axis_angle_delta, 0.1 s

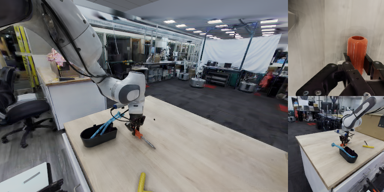R 597 60 22, 1 0 -100, 100 7 1, 27. Camera 266 -346 463, 63 68 -38, 74 -67 5

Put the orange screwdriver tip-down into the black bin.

position: -1.7 0.8 4.0; rotation: 0.17 0.16 0.97 2.0; gripper: 0.0
